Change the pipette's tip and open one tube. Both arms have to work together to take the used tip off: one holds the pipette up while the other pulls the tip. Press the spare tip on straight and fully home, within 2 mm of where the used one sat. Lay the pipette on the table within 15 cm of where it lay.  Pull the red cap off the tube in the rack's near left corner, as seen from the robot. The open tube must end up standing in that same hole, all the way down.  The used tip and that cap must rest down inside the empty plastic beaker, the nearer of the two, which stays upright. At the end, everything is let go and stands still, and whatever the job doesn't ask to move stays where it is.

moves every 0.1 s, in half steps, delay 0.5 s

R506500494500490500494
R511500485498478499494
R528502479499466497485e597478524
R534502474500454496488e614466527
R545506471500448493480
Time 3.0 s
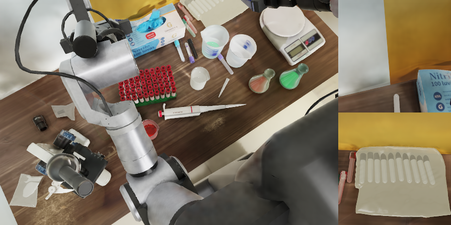C575 R557641380453561563580499560104e617633294 L448641350473559576594499534104e490629246

R544504468499444495485
R547506467499444495478
R547506467499444495485
R545506466496442495479
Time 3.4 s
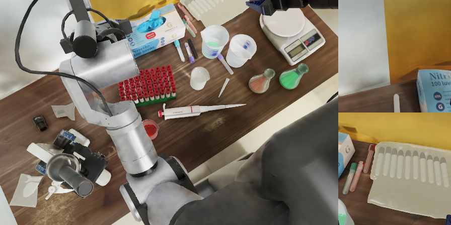C575 R558641376440562551564499576091e627630297 L448641350473559576594499534104e490629246

R542504469496442495486
R537502473498448496482
R531500474499454497488e531448546
R523502481499466497489e533450535
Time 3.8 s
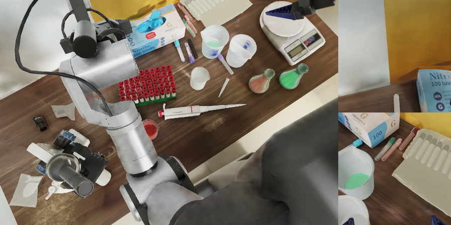C575 R567642366425564517520498598061e644621304 L448641350473559576594499534104e490629246

R519504488498478496495
R507502492498490499500
hold
hold
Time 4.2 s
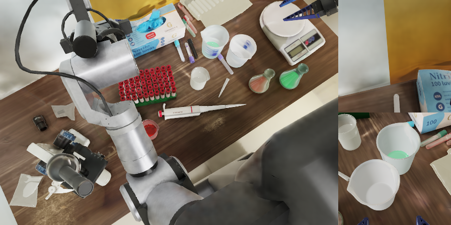C575 R574642360426566489484499599040e650614312 L448641350473559576594499534104e490629246

hold
L509498508500502500500e498498503
L534492525500512500500e496496511
L570482550500524500500e490490524
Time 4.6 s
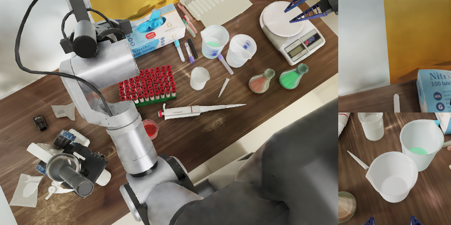C575 R577642358429567478471500596033e653609316 L448641350473559576594499534104e490629246

L606476569500534500500e485482538
L640472577499544502500e483476545
L666472572497552505500e482470554
L682476561492556509500e480462562
L689488541487560514500e479452567
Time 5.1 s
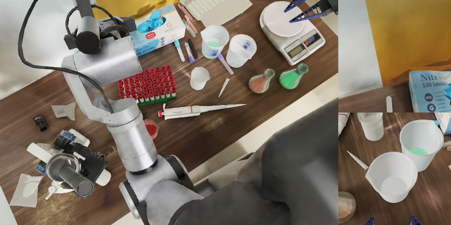C575 R577642358429567478471500596033e653609316 L453640353478559577596499529104e490628248

L687500517484562519500e482446571
L672518492480560523500e483440569
L644534471476558530500e486432568
L606550453472552537500e488426565
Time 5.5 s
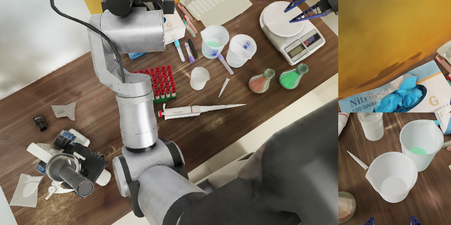C575 R577642358429567478471500596033e653609316 L484635368503560580600500496104e486623258

L567560442470546540500e491422559
L524564440469538542500e495420553
L482560441468530546500e496420546
L446550445470522547500e499418541
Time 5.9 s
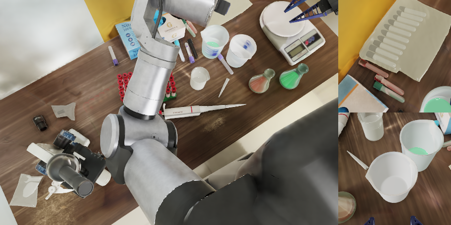C575 R577642358429567478471500596033e653609316 L522636369527572564588509453104e483612271

L422538454473514547500e500420532
L404524462475506546500e501424526
L397508470480502542500e502430520
L396494476483498537500e501438514
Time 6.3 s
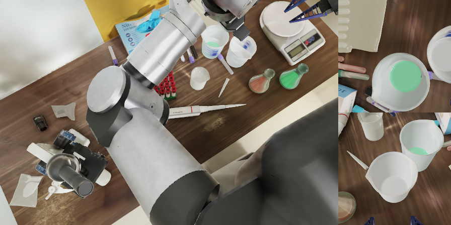C575 R577642358429567478471500596033e653609316 L534648357521590537565516425104e481597283

L403486483486494531500e501446510
L421482488492494525500e503456506
L441484493494494518500e502468504
L465488496496496511500e502482504
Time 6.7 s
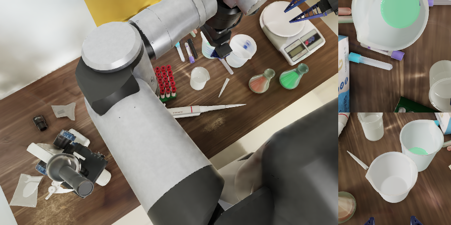C575 R577642358429567478471500596033e653609316 L519656346494598517552518416104e481581290

L484494500e502492501
L496498500
hold
hold
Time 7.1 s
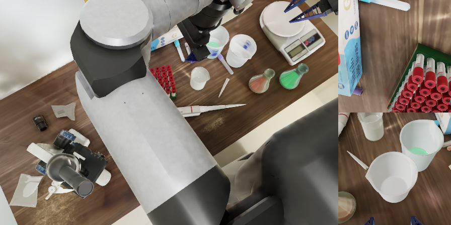C575 R577642358429567478471500596033e653609316 L502654343474596508551521416104e482571291

hold
L510506483502506489495
L517512463502512480495
L530526429500520468485
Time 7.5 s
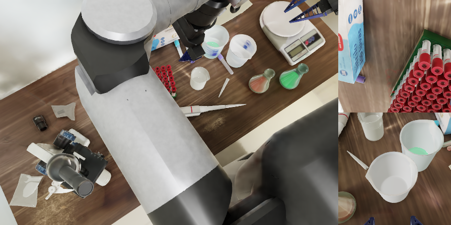C575 R577642358429567478471500596033e653609316 L499653342470595506551521417104e481569291

L544534410500526456487
L548538391502532450479
L552538384502534445485
L549536389502530450481
L543534402500524456487
L533524429500518468488
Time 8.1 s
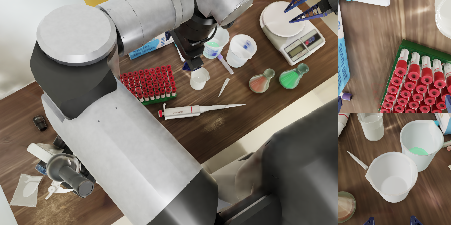C575 R577642358429567478471500596033e653609316 L503656333488599510545515412092e470570283

L519516451499510478494
L510508476499506490500
L502504492
hold
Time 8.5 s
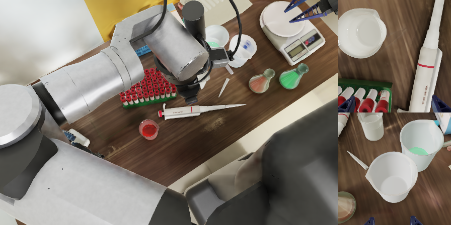C575 R577642358429567478471500596033e653609316 L513663312527596511526503404067e453575262

hold
L504520498499502506500
L505540499498504515500
L509566496495508525493
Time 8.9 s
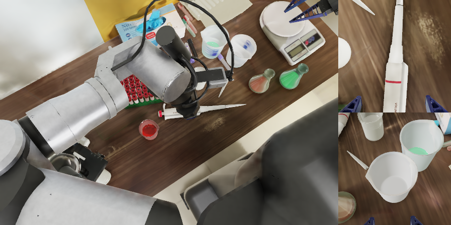C575 R577642358429567478471500596033e653609316 L516666304540592508519500402059e450578253

L511582497495512532493
L509578496495508525495
L504566498495504516500
L498554499498502508500
L500544496
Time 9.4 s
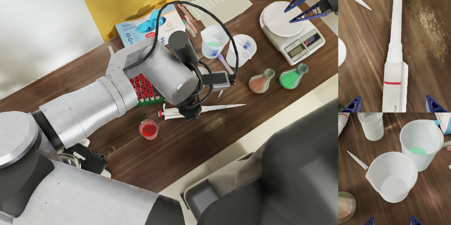C575 R577642358429567478471500596033e653609316 L517672304532594506517501401058e452581257

L497524498
L499508497
hold
hold
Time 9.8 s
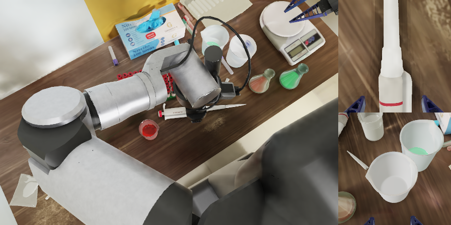C575 R577642358429567478471500596033e653609316 L518686304518598503512500401053e460589267

L500502500500500500460
L500502500500500500460
L500502500500500500461
L500502500500500500468
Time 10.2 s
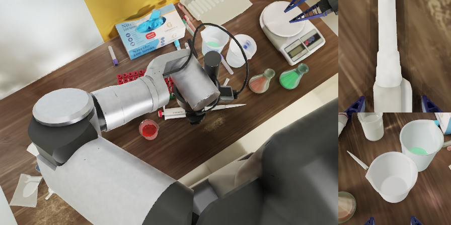C575 R577642358429567478471500596033e653609316 L518690303517598502511500401053e461592267

L500502500500500500468
L500500500500500500468
R484504495500498500500 L500480500
R471508490 L500460500
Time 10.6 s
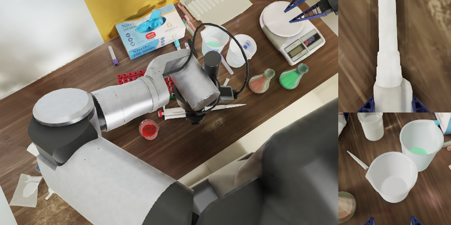C575 R577642358429567478471500596033e653609316 L518690303517598502511500401033e461592267

R446510482499494502500 L501424510501492503490
R430514477499492502500e481504517 L501402514501488503490
R413518470500490504500e472508521 L502390520502486504490
R408524467499490502500 L497392521504484505490
R402522466498490503500 L478412522511486509490
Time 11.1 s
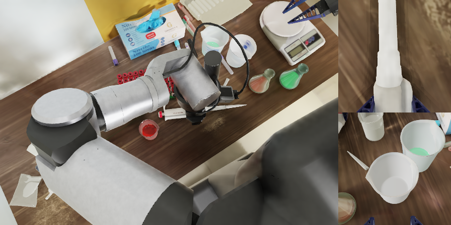C575 R575643357429567478471500596033e652609316 L518688303518598501512499401033e461590267

R402520466500488504500 L455432522518486513490
R402522466498490503500 L426460519527488518490
R402522466498490503500 L406478522535490520490
R404522467498490503500 L390492514537488524490
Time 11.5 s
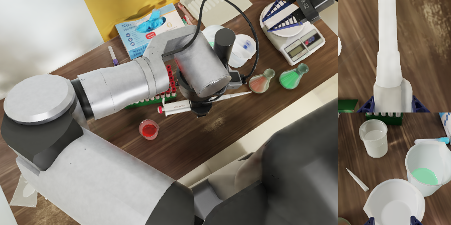C575 R560647352429566474466500594033e647612319 L518670305515599502522499402033e458581268

R404522467499490502500 L385494514539486525490
R417520472499492502500 L395498508533488522490
R428516476499492502500 L408500506528490519490
R451512485 L435500504520492514490
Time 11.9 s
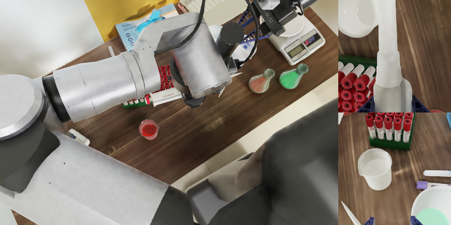C575 R540652345430564468459500591033e634617322 L507658310504598520531518407033e454573264

R464506490499496502500e480492514 L454500499513494510490
R483504497e496490511 L478498501507498504490
L492500498
hold
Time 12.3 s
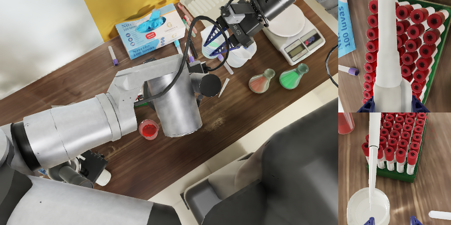C575 R522657338431562463453500589033e621620325 L484656315484588546533548419033e448571250

hold
hold
hold
hold
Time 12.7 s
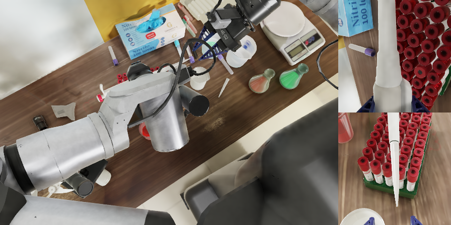C575 R516658336431561461451501587033e617619326 L476656315478583552533556424033e446572244

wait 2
R482502492500500500495
R464504481500500500495
R447506471500498500494
R441510470
R449508472
R461506479e480494507
R480502491e492492509
